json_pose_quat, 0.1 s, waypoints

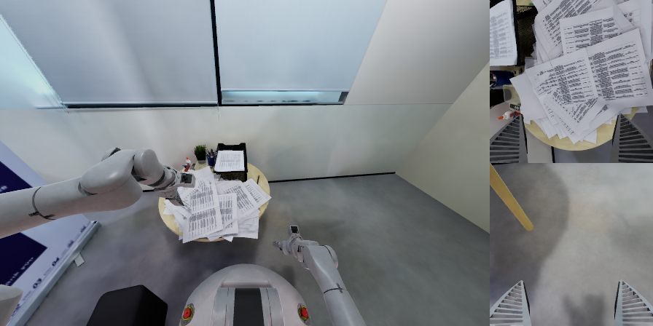R 425 -227 -89, 49 0 -87, -2 -100 -1, 119. L 486 293 285, 53 5 -84, -84 -3 -54, 119. Base. Camera 47 24 756, 81 -2 -58, 0 -100 2
{"right": {"position": [0.425, -0.227, -0.089], "rotation": [0.003, -0.968, 0.010, -0.251], "gripper": 0.119}, "left": {"position": [0.486, 0.293, 0.285], "rotation": [0.212, -0.695, 0.663, -0.182], "gripper": 0.119}, "base": [0.000, 0.000, 0.000]}

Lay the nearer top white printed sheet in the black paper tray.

{"right": {"position": [0.426, -0.227, -0.088], "rotation": [0.003, -0.968, 0.010, -0.252]}, "left": {"rotation": [0.215, -0.695, 0.661, -0.185]}, "base": [0.015, 0.013, -0.027]}
